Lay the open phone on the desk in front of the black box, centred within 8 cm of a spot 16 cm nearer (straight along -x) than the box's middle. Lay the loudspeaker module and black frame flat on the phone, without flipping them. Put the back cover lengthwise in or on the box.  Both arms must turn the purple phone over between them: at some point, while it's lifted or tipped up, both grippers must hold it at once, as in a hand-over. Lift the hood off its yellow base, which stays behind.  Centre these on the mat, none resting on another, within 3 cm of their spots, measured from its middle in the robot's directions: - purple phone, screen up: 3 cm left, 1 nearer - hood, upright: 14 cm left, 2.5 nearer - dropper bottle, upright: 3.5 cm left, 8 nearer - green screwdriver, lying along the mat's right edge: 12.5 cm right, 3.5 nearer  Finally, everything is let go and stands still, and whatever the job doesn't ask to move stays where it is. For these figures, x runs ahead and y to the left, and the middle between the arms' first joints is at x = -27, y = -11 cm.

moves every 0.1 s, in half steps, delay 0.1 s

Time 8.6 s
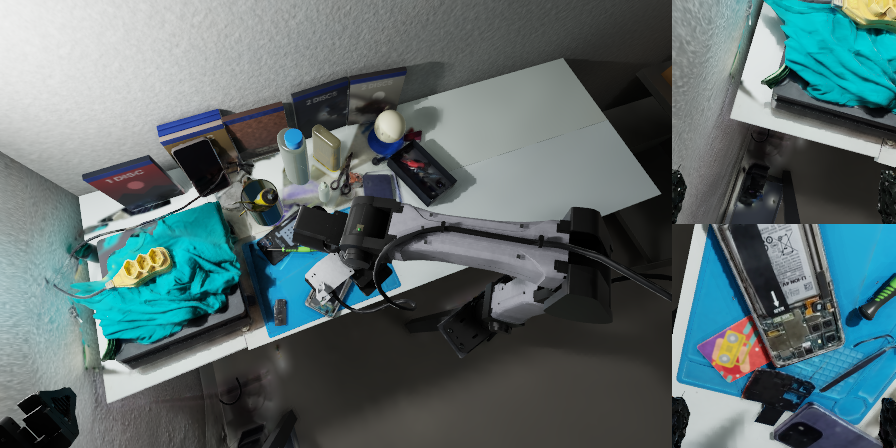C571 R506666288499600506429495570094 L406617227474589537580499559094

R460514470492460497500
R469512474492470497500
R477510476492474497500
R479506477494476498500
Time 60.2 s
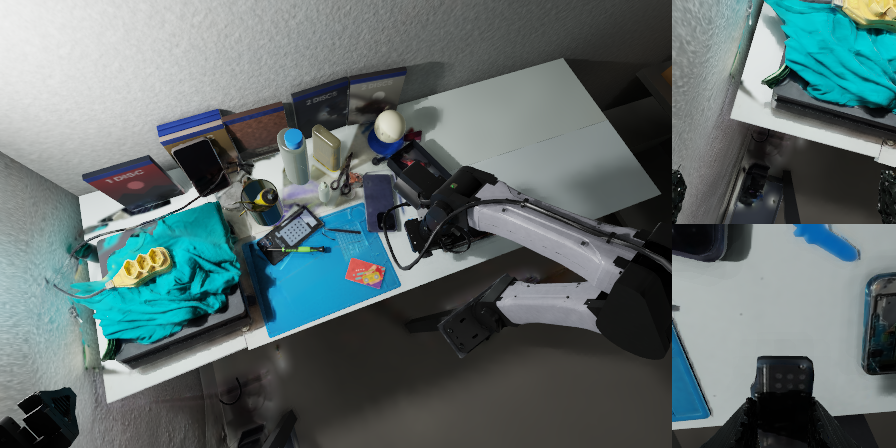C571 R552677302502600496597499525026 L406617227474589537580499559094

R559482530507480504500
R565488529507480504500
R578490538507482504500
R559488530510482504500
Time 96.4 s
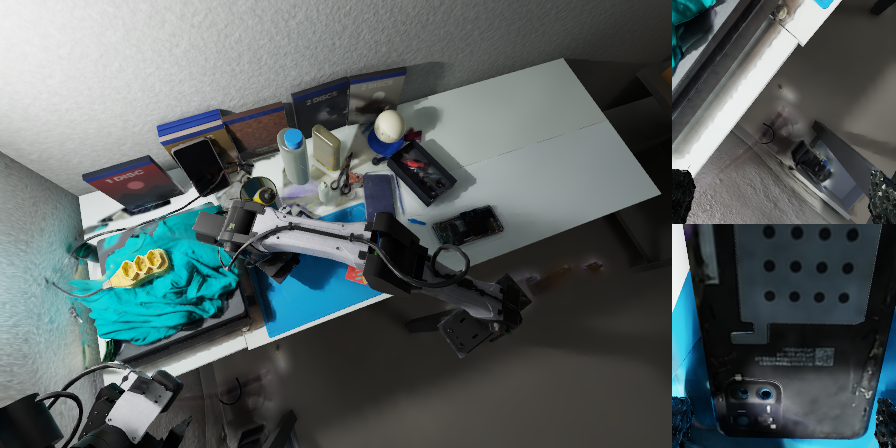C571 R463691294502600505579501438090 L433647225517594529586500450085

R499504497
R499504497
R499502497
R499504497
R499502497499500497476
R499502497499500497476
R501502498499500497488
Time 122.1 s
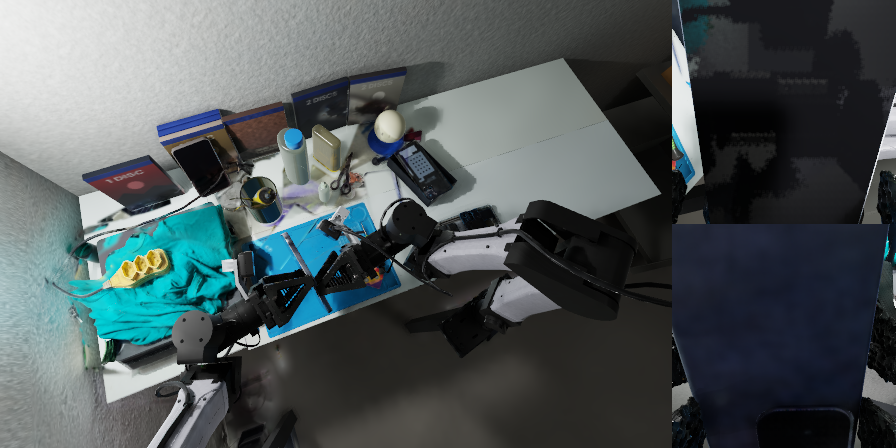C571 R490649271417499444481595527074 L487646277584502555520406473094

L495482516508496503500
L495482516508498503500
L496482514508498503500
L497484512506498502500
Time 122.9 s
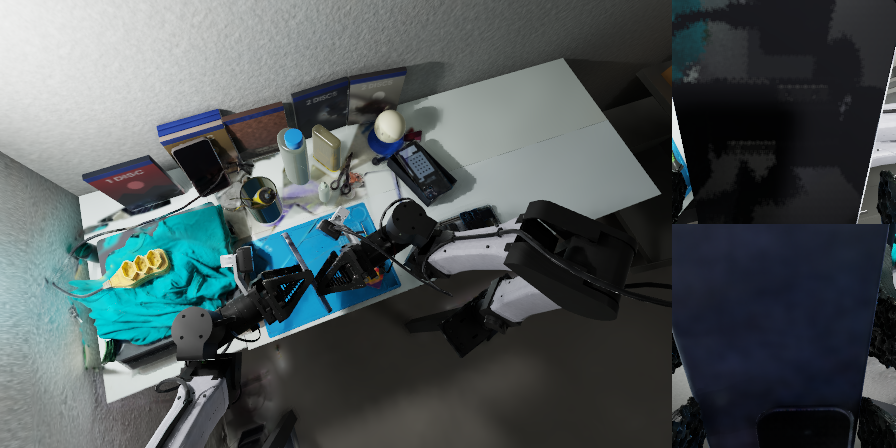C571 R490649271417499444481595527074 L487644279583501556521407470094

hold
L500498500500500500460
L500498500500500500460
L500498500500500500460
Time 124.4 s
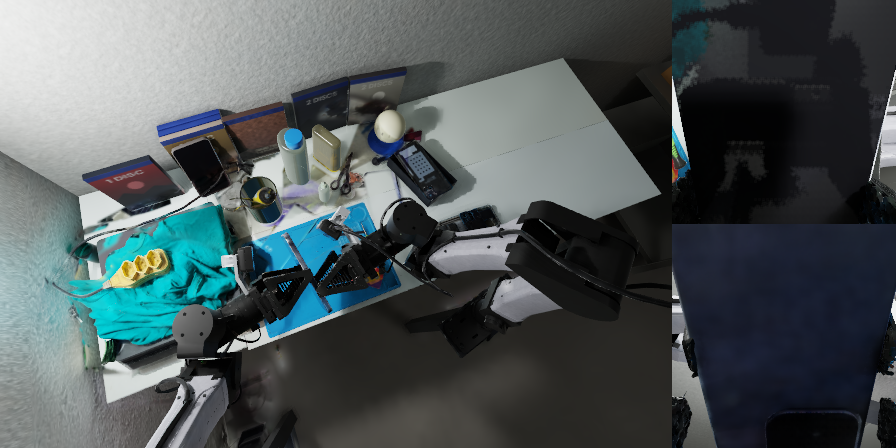C571 R490648271417499444480594527093 L487645279583503556521406474073

R499504502 L500488500507500500490
R499504502 L500488500509500501490
R516504512 L500488500509500501490
R531504522 L500488500507500500490
R553506540509508494500 L500490500507500500490
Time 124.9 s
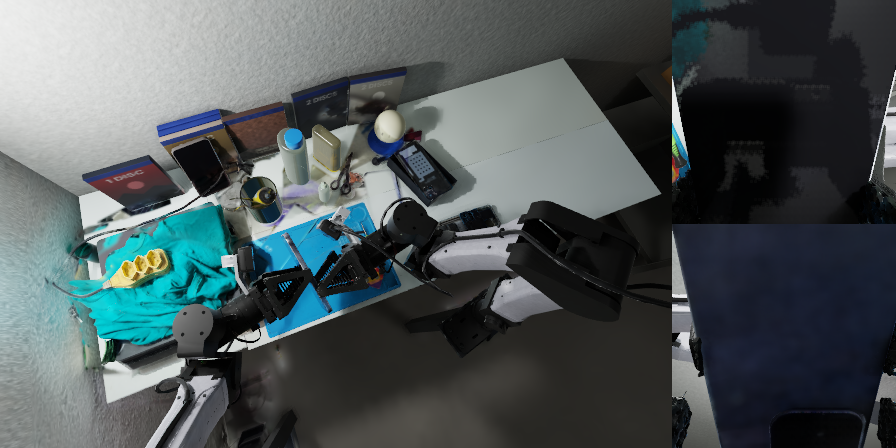C571 R491648272417499444480594528093 L487645279583502556521406473073

R569506551521520490500 L500492500
R560514533517516487500 L500496500
R555538537517516477500 L500510500499502516490
R551568551511520467500 L501522503499502532490
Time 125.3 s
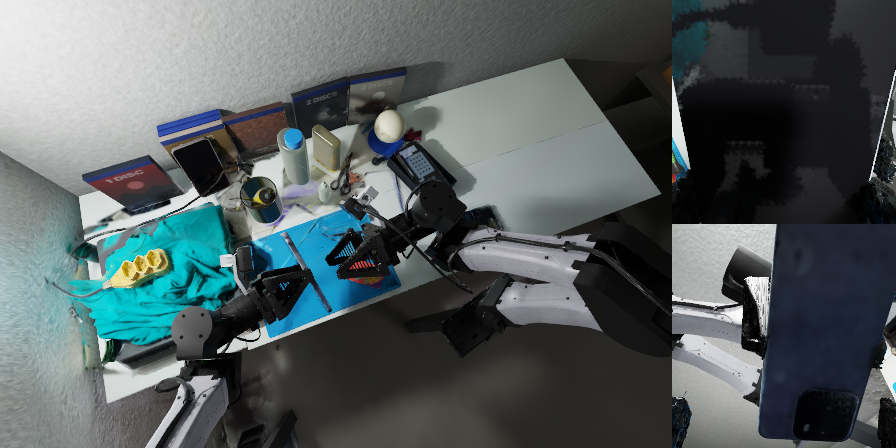C571 R500643281411505454481587546093 L487644280583503556524408469073

R541564547504518467500 L501520503498502529490
R532542554513518473500 L501524498496502536490
R526538564517522473500 L500534496494504543490
R521534556513520475500 L503534492492504535490
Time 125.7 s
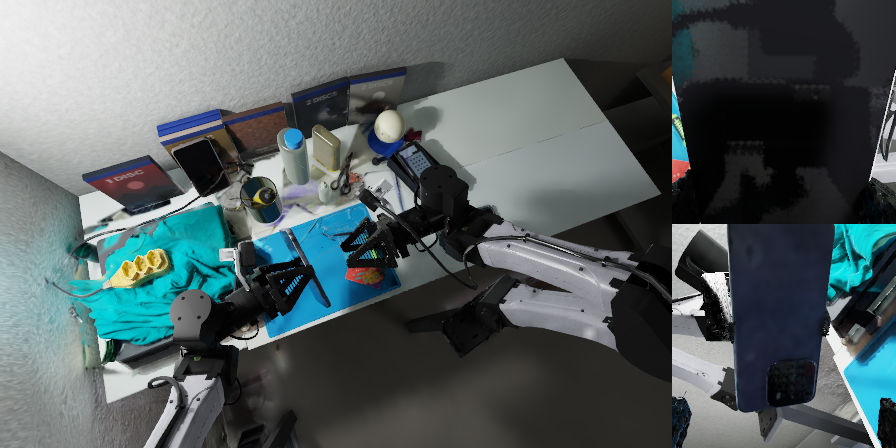C571 R504646289409515462492584554093 L486646282581514557538413468073

R517536563518522476500 L505534489492506540490
R512536571522524473500 L505540484489508543490
R509530565517522477500 L505532484490508534490
R505534574519524474500 L505530482491510537490
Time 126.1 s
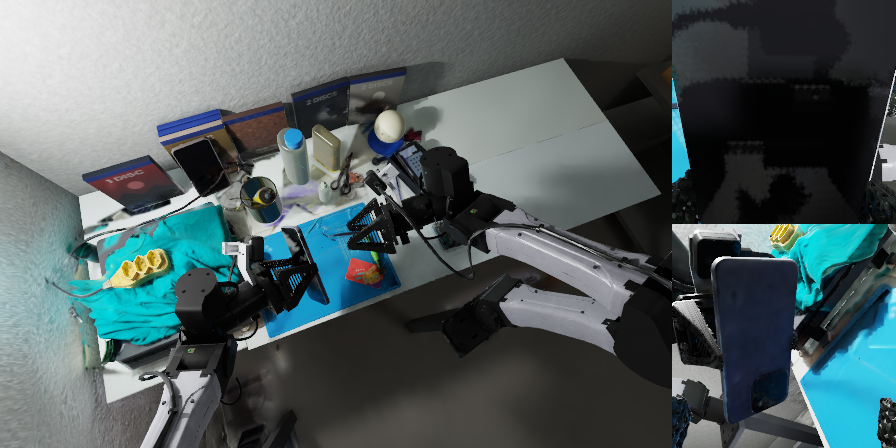C571 R505646299406525475503575566093 L486650284577530556554422467073

R502544579519526470500 L504534479490512541490
R504542569513522473500 L504524479490510534490
R505540579516524470500 L506526480491514537490
R505540586520526468500 L503538476486514541490
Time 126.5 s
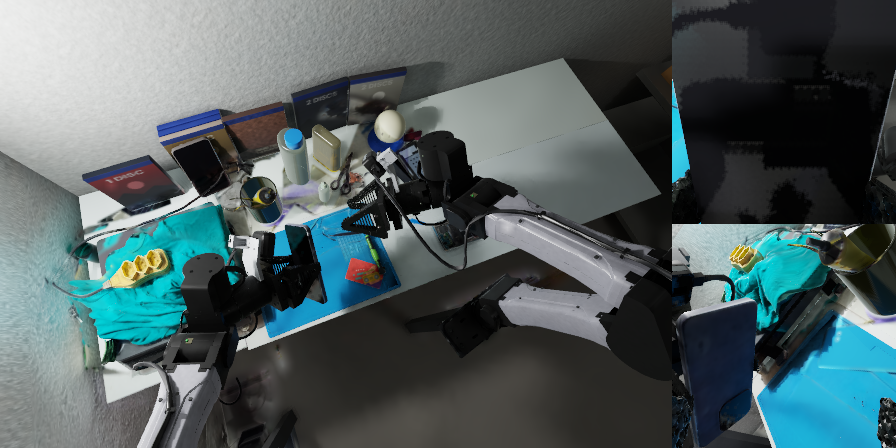C571 R504647309408537489517565574093 L486653284571546553568435465073

R506538573514522474500 L503532476487514532490
R507538578518524471500 L503540476485516535490
R509542586520526468500 L502554475480516539490
R508536574515522472500 L503552476480514532490
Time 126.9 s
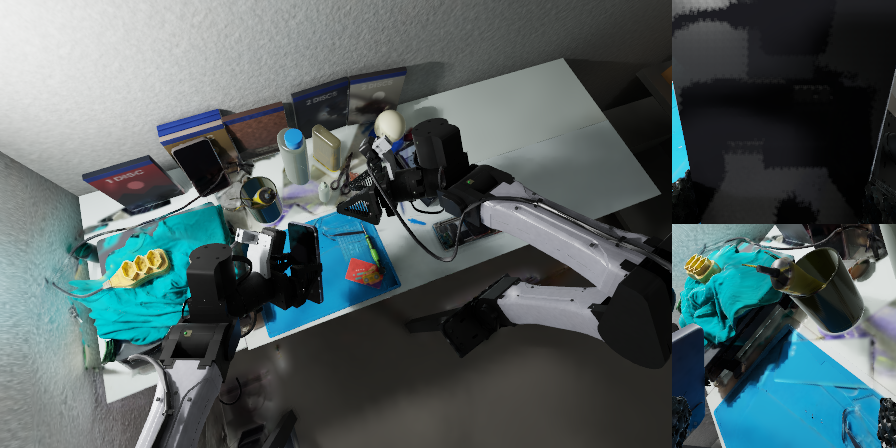C571 R503648320411545503529552580093 L486654285564558550577450461073

R508536581516524470500 L504554474479516534490
R511538587519526467500 L502556471476518537490
R511538573514522471500 L501548472479516529490
R512538579518522469500 L501548472477518533490
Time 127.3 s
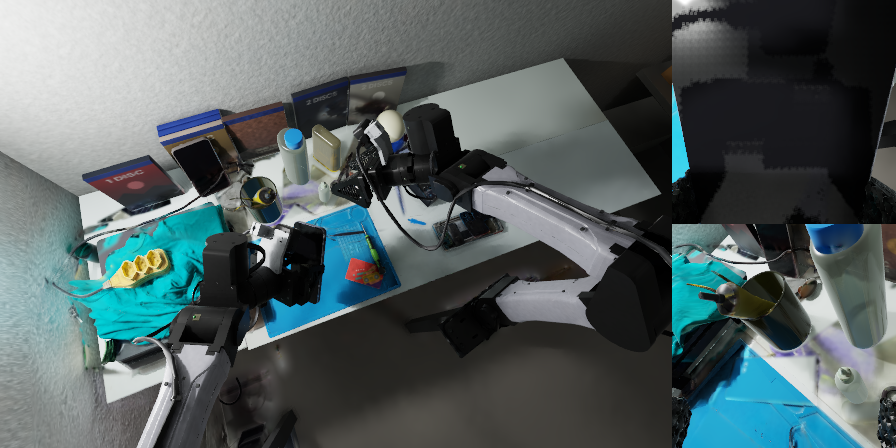C571 R502648330416552515540540583093 L486657286557569545582461457073

R511540583520524465500 L499552468475520536490
R509536572515520469500 L499546471476516530490
R512538579517522466500 L500550467474518533490
R511540583519524462500 L497554463472520537490
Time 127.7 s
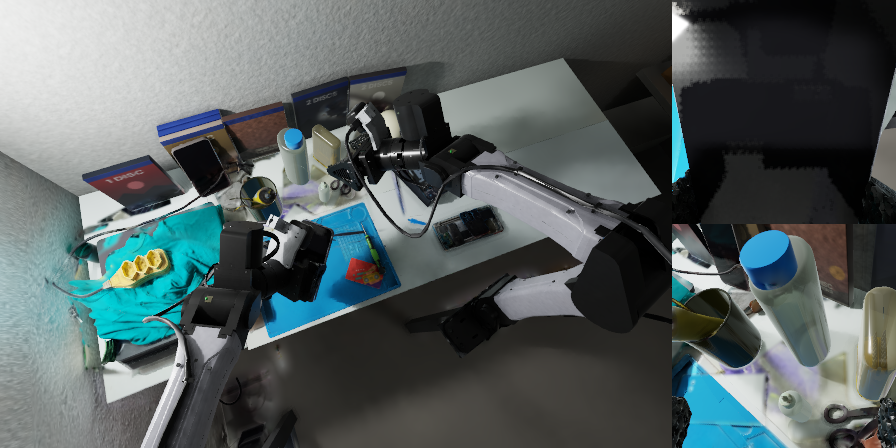C571 R502649340423557528550526583093 L486660286548579540584473452073

R509538567513520468500 L498546466474518531490
R509540572515520465500 L497550463472520532490
R512540579517522461500 L493552458469522537490
R510538566513518468500 L493554462466526542490
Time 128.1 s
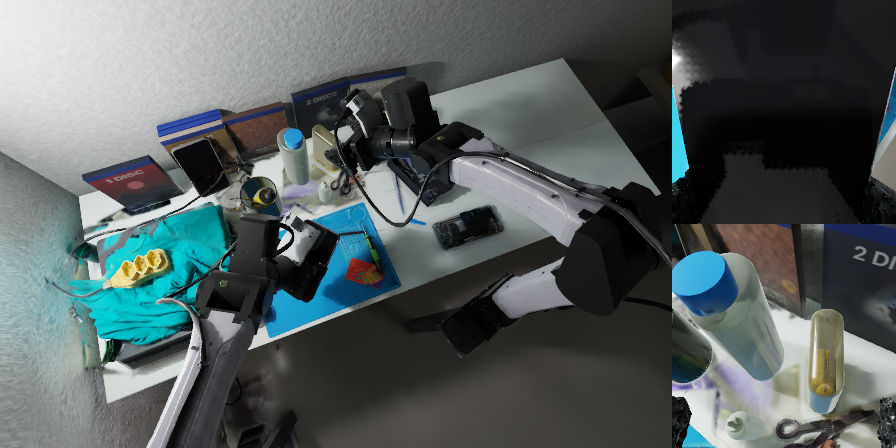C571 R501649351433562541558510581093 L486664287537587533583486446073

R515538540506514475500 L494558461464528546490
R518538516497510482500 L489560453458528547490
R514534509495508485500 L487560447457528549490
R510532506493506489500 L481558443455528549490
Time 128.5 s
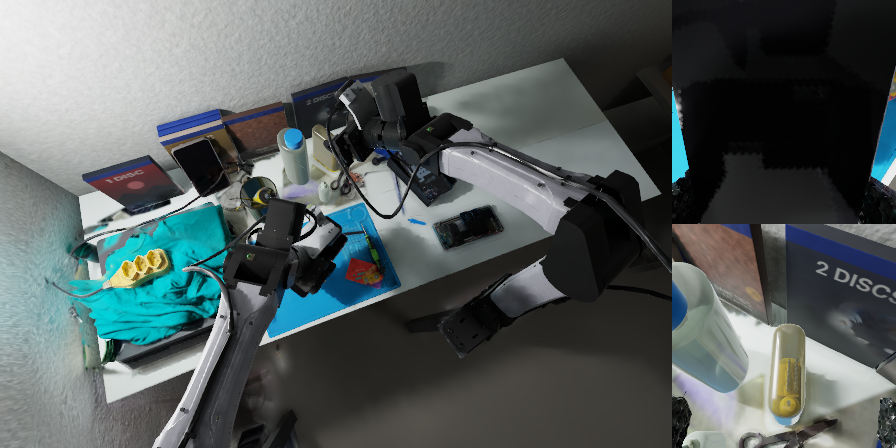C571 R502650355439564547562502579093 L488669290519596522575500434073

R508532505495506490500 L479558439453530548490
R507530504494504491500 L479572439454524542490
R506520502496504495500 L476582437457518534490
R503510502 L477578436461512525490
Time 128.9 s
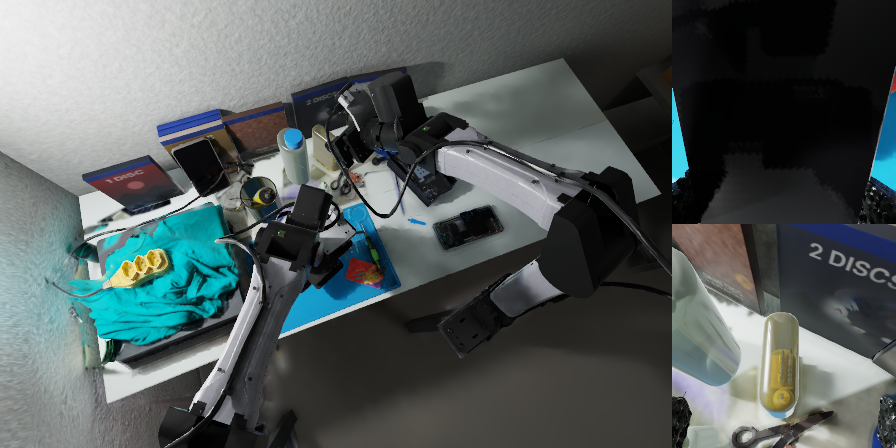C571 R502654355443568546563501577093 L488675291506599514567506426073

L478570441467506519490
L482560446473504513490
L485558448475502510490
L488556445473502509490
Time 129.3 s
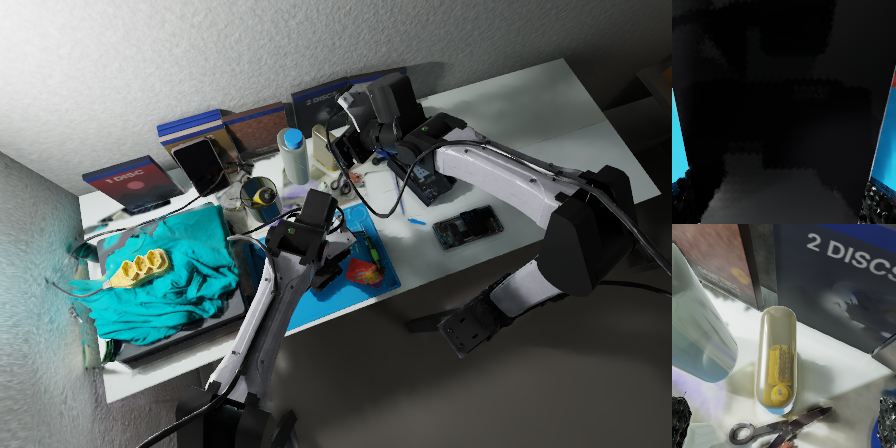C571 R503654356443568546564501577093 L487681289502599510565506424073

L488554448473502509490
L490554449474500507490
L489556446474500507490
L489558443473500509490
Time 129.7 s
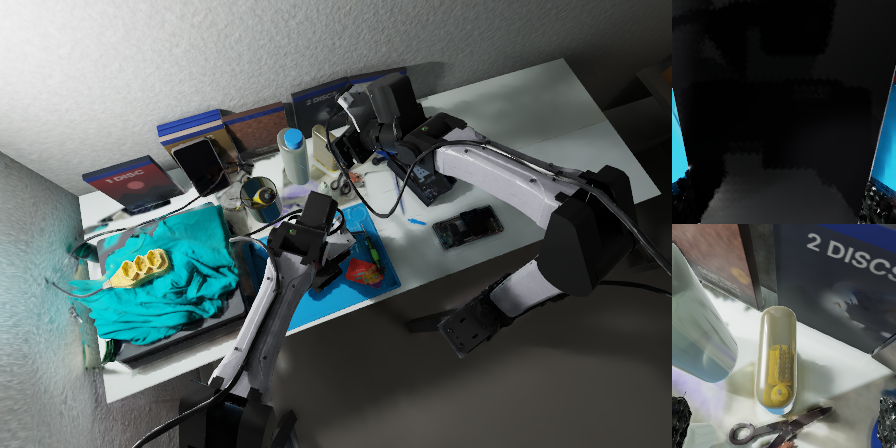C571 R503654356443568546564501577093 L487683290502599510565506424073

L489558446473500509490
L489558446474500507490
L489552446474500507490
L487546442472500506490
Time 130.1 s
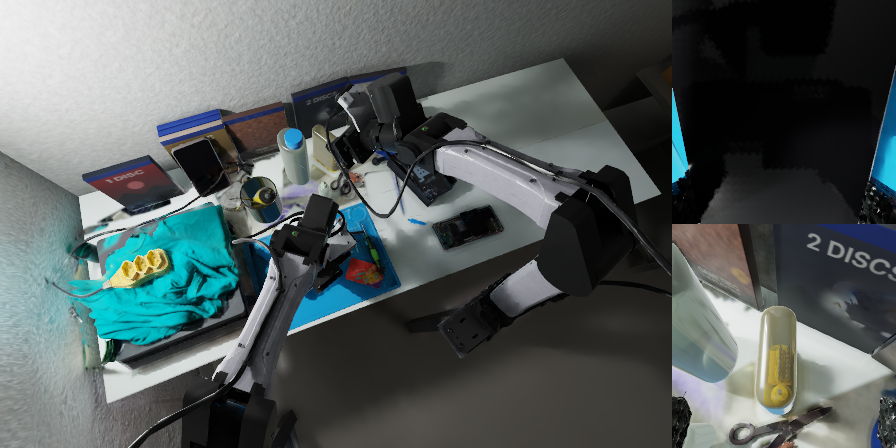C571 R503654356443568546564501577093 L488686290502599510565506424073

L488540445474500507490
L488538445474500507490
L486538444473500509490
L487540442471500508490
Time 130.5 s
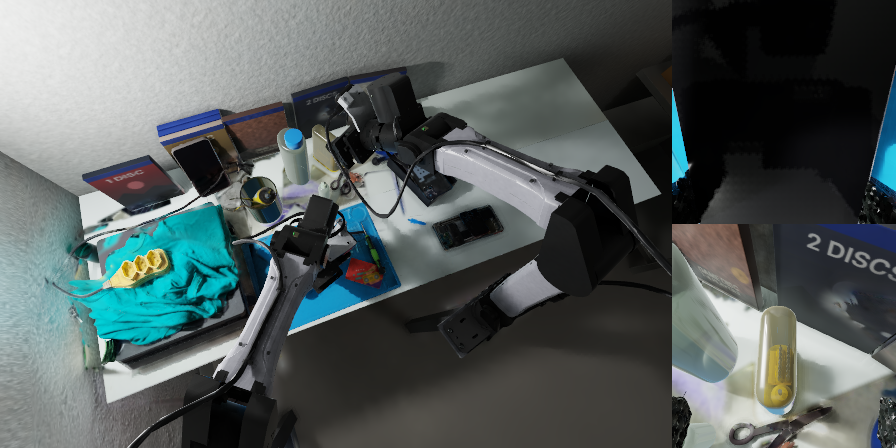C571 R503654356443568546564501577093 L488686290502599510565507424073

L488534448474500507490
L489524453477500507490
L490510463483500504490
L494500475489500502490
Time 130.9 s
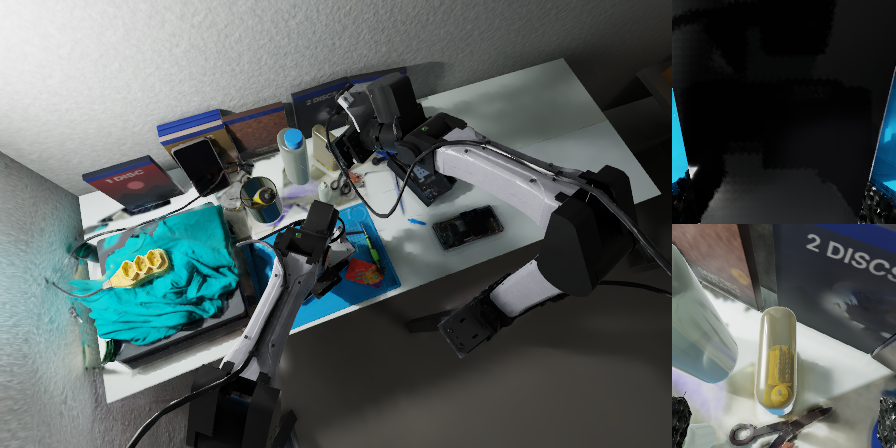C571 R503654356443568547564501577093 L487691285500600502564502424073

L495498485494500501490
L494498487
L497496493
L498496496
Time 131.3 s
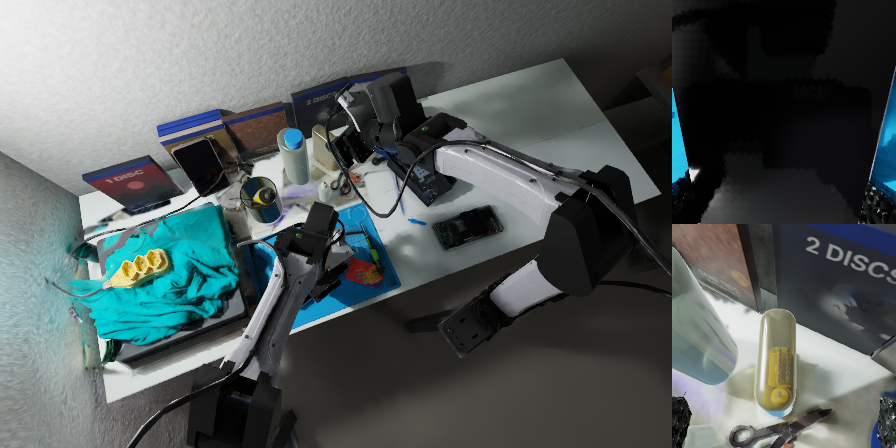C571 R502654356443567547564501577093 L486691284499600500564500423073

L498496496
L498496496
L498496496
L498496496
L498496496
L498498496
L498498496
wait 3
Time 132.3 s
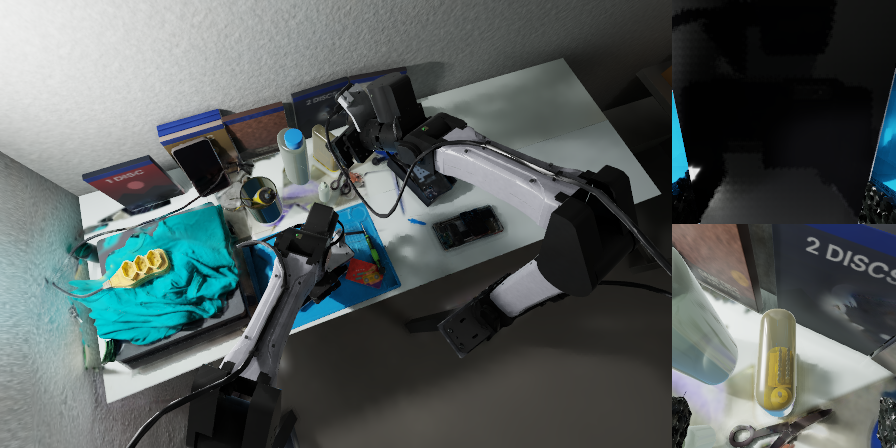C571 R502654356443567547564501577093 L486691283499600499564500423073

hold
R496508500498500499462 L501496503500500500516
R489514502498500499462 L501496503500500500516
R482520505498502499480 L501478503500500500515
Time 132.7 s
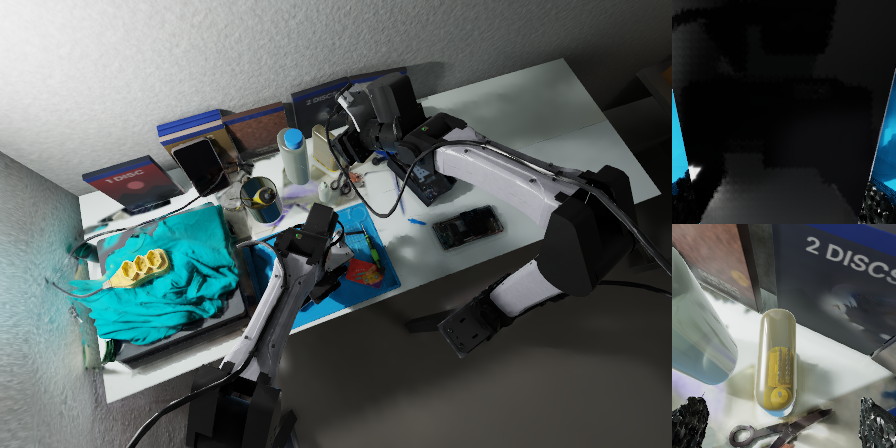C571 R502654356443568546564501577056 L486691282499600497564499423087

R476524508 L502460511
R468528513503502499500 L502430508507498497500
R463532521504504500500 L504406512512496496500
R465530525506506502500 L505398510515494495500
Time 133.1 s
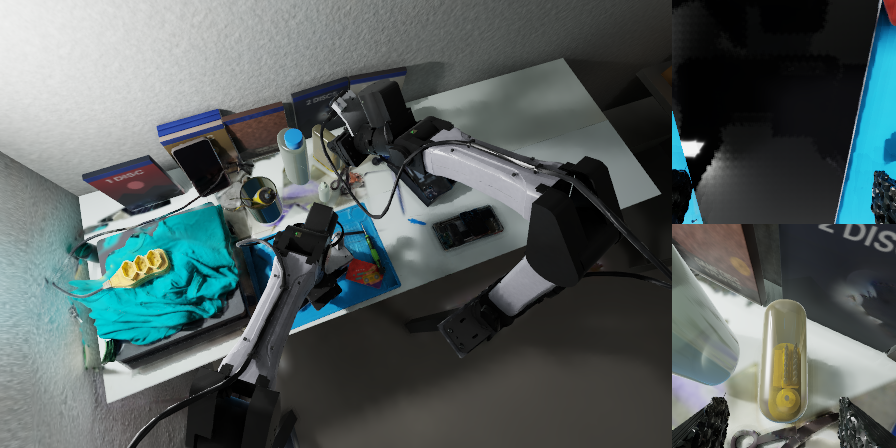C571 R499662356444570544564502577055 L485687280498600494564497423088

R468524527506506502500 L494392501519492493500
R471514531508506503500 L486396491519488493500
R471508531510506504500 L478404482517486492500
R473498528510504504500 L466426467514484492500
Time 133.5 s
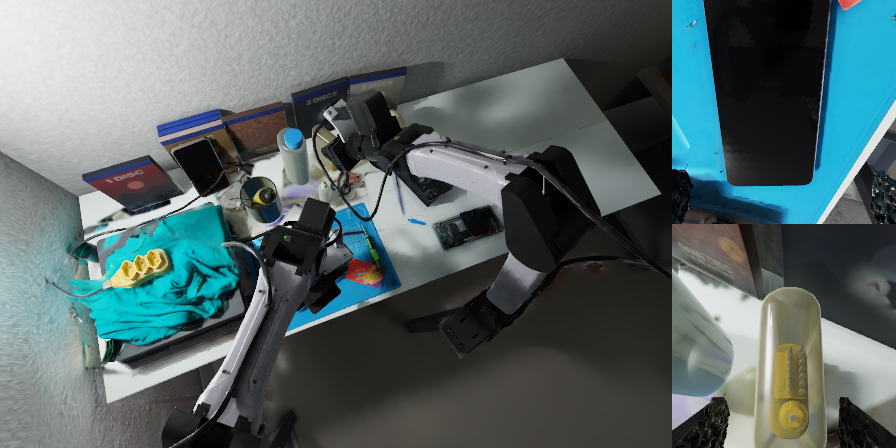C571 R496670358446571544565503576055 L484671277500600501565501424088

R474486526511504505500 L452448460513482491500
R477478526510502506500 L444458458514482490500
R477478526510502506500 L446462466517482487500
R478482524510502504500 L452464475521484485500
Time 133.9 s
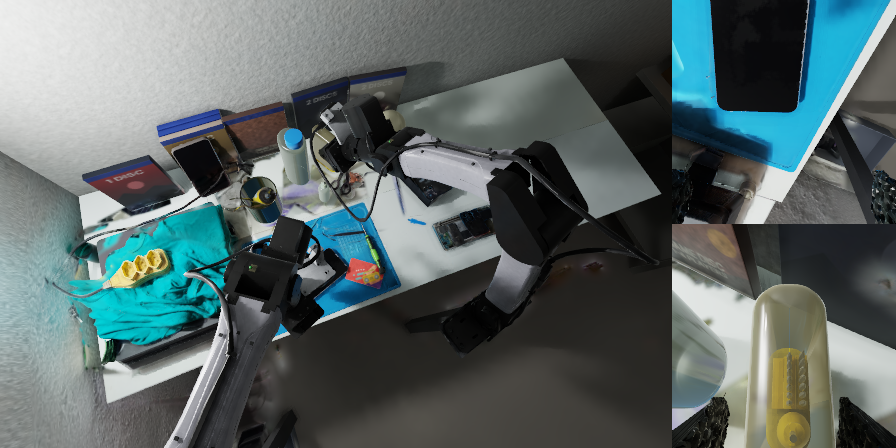C571 R495672360445570545566502576055 L474664265500600501570501429088

R480486520508502503500 L455466478524486484500
R481482519508502503500 L456470479524488484500
R484478518508502503500 L455470478526490486500
R485474516508502503500 L453470480526490486500
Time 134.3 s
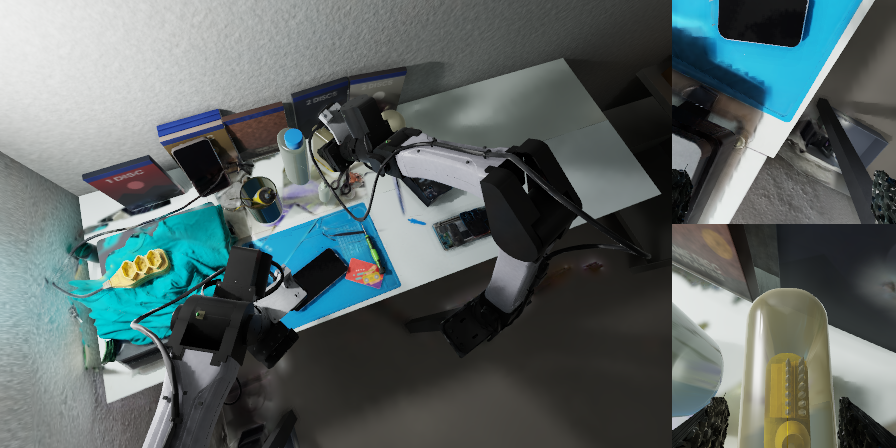C571 R494674360445571545566502575055 L464660254503600505576501435088

R485474516508502503500 L453468480526492486500
R486476515508502503500 L453468480524492484500
R486476515508502503500 L452470479524494484500
R488480511505502503500 L451472476523494486500
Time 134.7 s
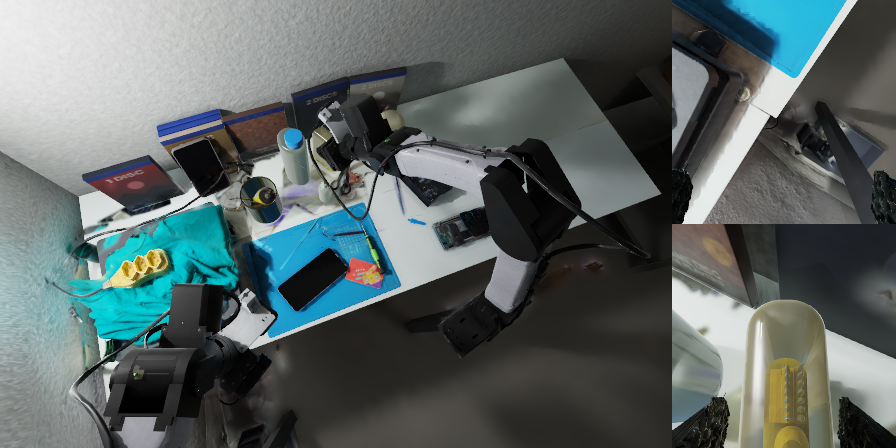C571 R493671362445569547566501575055 L453656244507599513581502442088

R493488507 L453472470521496485500
R498498503 L453472466520496487500
L452472463519498486500
L455472462516498486500
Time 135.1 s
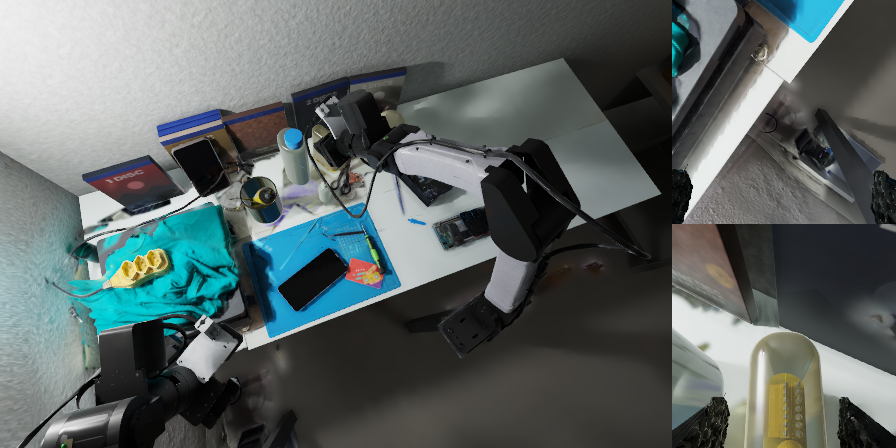C571 R492670363445568548566501575055 L445653236509598519585502447088

L461476468515500488500
L473480478514504490500
L481484485514506490500
L484484492514506490500
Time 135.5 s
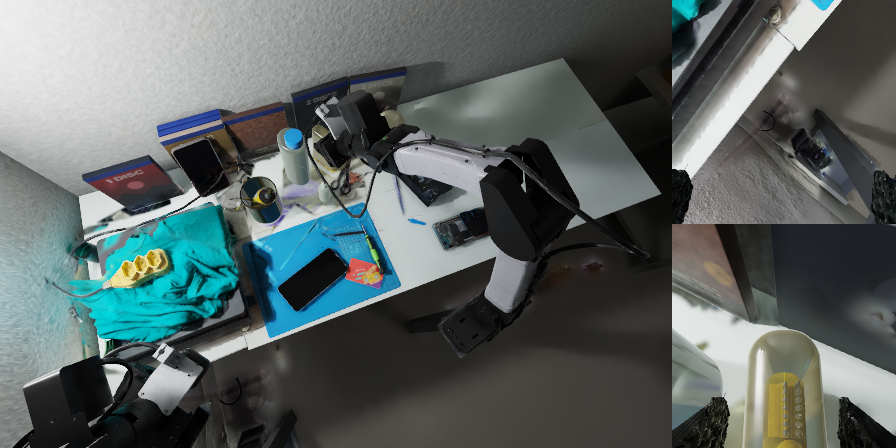C571 R492671363445568548566501575055 L438650229512597521587500450088

L486486496513504491500
L488484500513504494500
L490484505513504494500
L489484507515502495500
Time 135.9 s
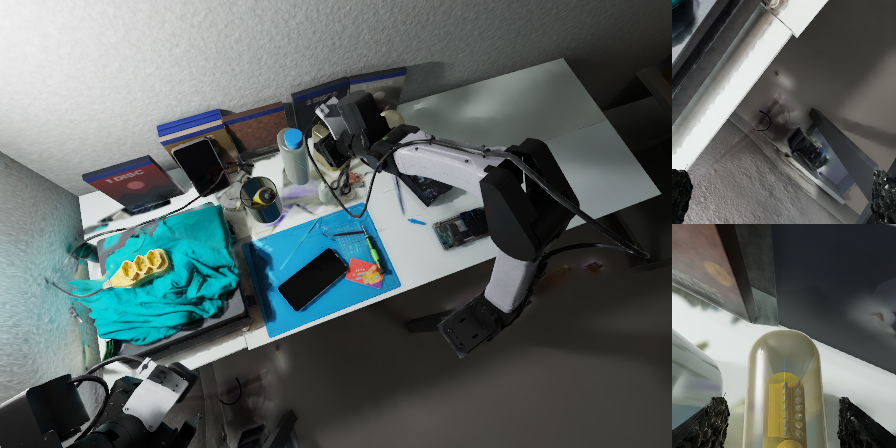C571 R492671362445568548566501575055 L435649225515596522587498450088

L487484509515500495500
L487482509515500495500
L489482510514500497500
L493484515514502497500
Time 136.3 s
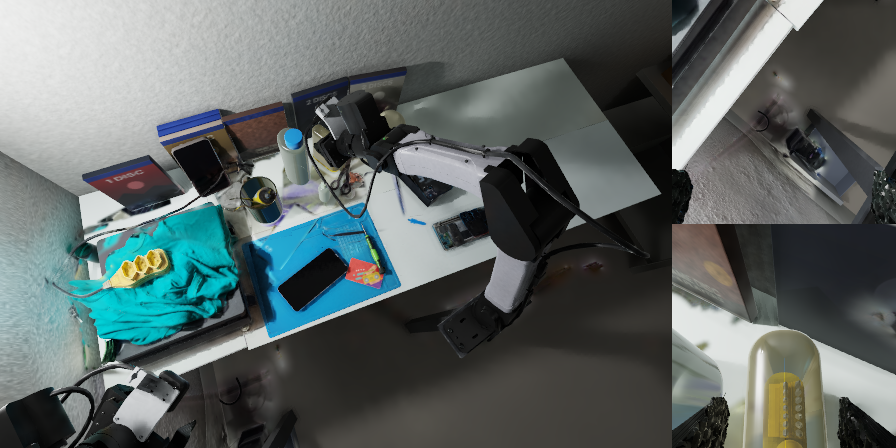C571 R492671362445568548566501575055 L433649223516596523587497451088

L495484518514502497500
L496484521513502499500
L495484523513500499500
L495484523514500500500
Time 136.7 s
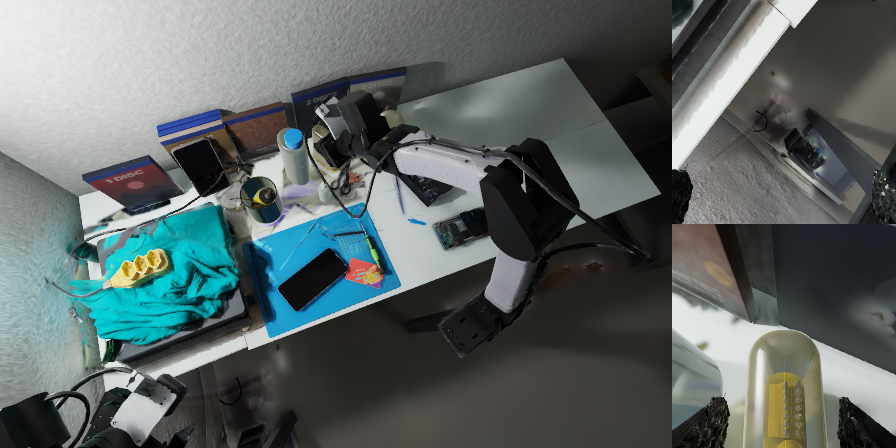C571 R492671362445568548566501575055 L433649222517596522587497450088

L494484525514500500500
L493486522513500501500
L492486521511500502500
L491488518510500504500
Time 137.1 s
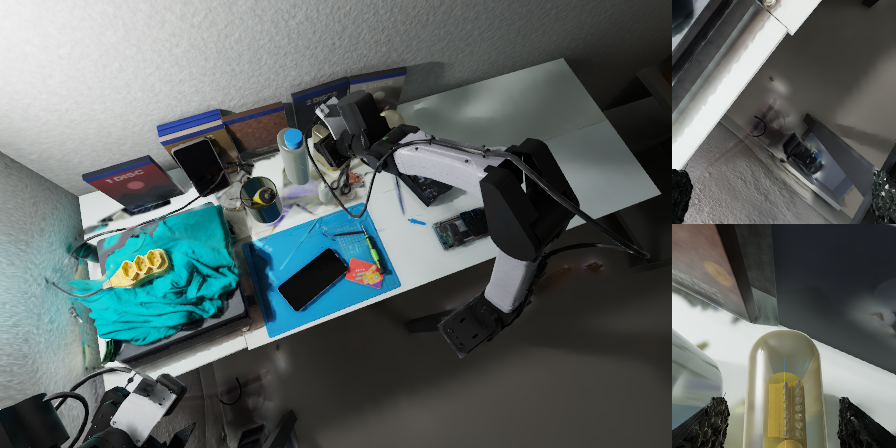C571 R492671362445568548566501575055 L434648224518595526587497450088

L491492514507500504500
L493498507
L495500504
hold
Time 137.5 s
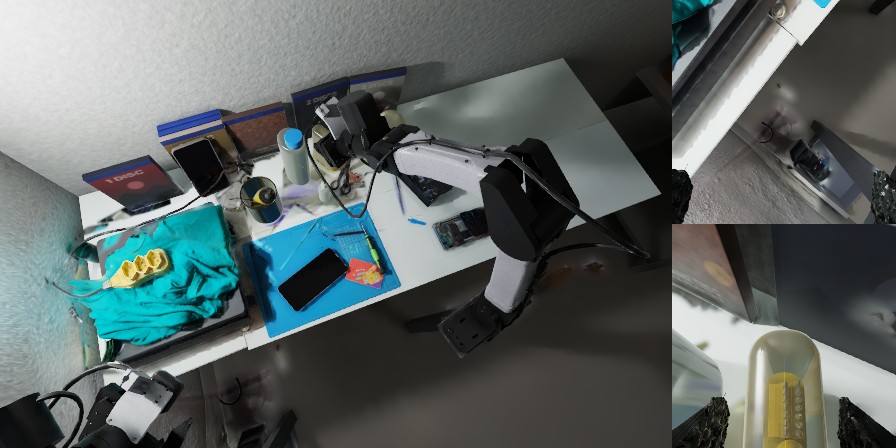C571 R492671362445568548566501575055 L433647225517594528587500450088

hold
hold
hold
R500500500500500500460
R500500500500500500460
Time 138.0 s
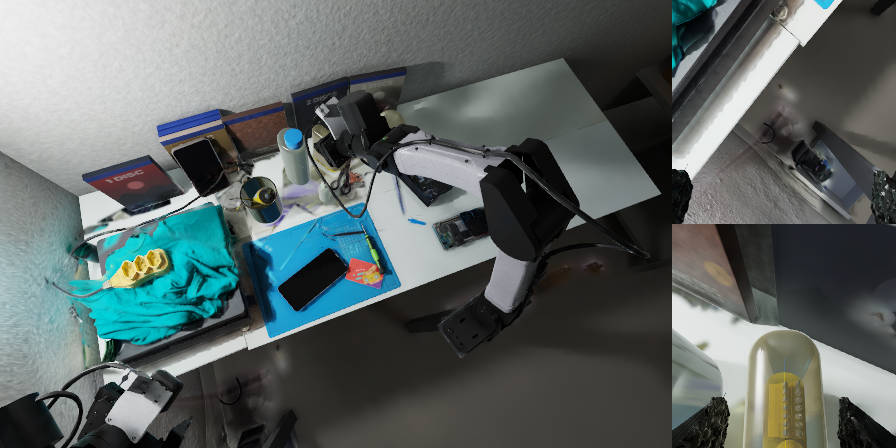C571 R492671362445568548566501575037 L433647225517594529587500450088

R500500500500500500463
R501500498500500500470
R501500498500498500470
R500500500500500500470
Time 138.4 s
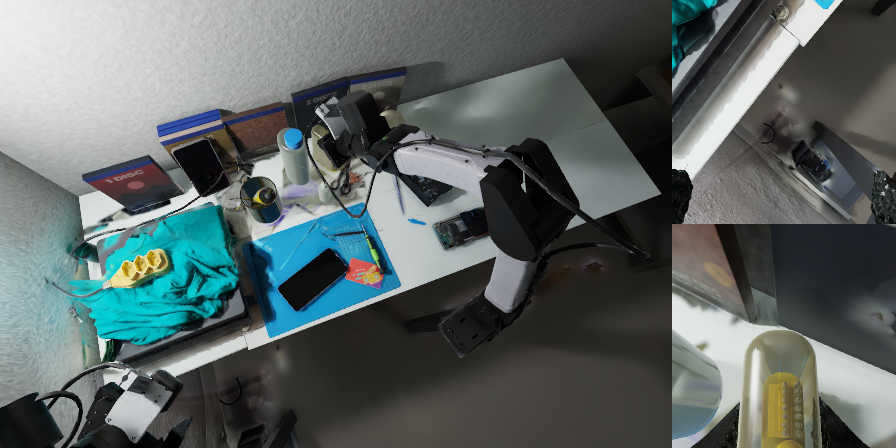C571 R492670363445568548567501575031 L433647225517594529587500450088

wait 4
R495474504503500502490
R492448509505500503490
R493434507505500503490
R493422507505500503490
R499422502
R502418497
